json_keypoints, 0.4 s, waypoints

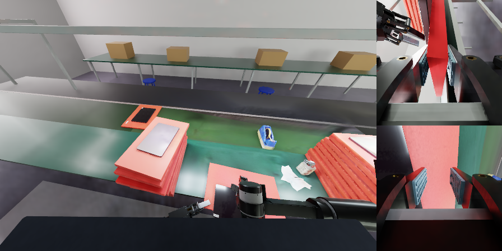R 407 -286 88, 60 -31 -74, 69 -25 67, 34. L 331 -100 11, 35 -94 1, 1 0 -100, 21. Base. Camera 108 2 767, 76 0 -65, 1 -100 0
{"right": {"points": [334.3, -249.1, 176.0, 388.0, -279.3, 69.6, 425.4, -292.9, 105.9]}, "left": {"points": [288.4, 12.2, 9.8, 330.9, -100.2, -9.9, 330.4, -100.1, 31.0]}, "base": [0.0, 0.0, 0.000]}

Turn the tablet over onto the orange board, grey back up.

{"right": {"points": [291.6, -242.1, 160.7, 366.9, -273.5, 68.3, 397.5, -284.6, 114.3]}, "left": {"points": [288.5, 11.5, 8.3, 331.0, -100.7, -1.4, 331.0, -100.6, 18.6]}, "base": [0.0, 0.0, -0.001]}
